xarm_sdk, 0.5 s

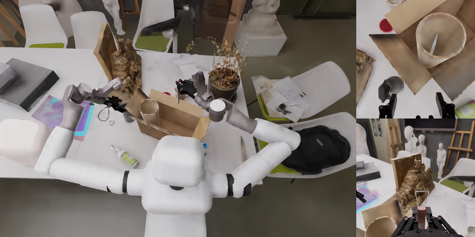R 480 5 494, 73 66 -16, 67 -74 -2, 14. L 445 330 316, 28 -48 -83, -86 -50 -1, 69. Camera -140 2 1215, 49 0 -87, 3 -100 1
right.set_servo_cartesian([480.0, 5.1, 494.1, -174.3, -81.0, 36.5])
right.set_gripper_position(164)
left.set_servo_cartesian([444.8, 329.9, 316.2, -179.6, -33.9, -60.1])
left.set_gripper_position(841)

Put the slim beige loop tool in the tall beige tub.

right.set_servo_cartesian([485.3, 74.2, 491.1, -104.1, -79.8, -31.9])
right.set_gripper_position(0)
left.set_servo_cartesian([444.8, 329.8, 316.1, -179.7, -33.8, -60.1])
left.set_gripper_position(850)
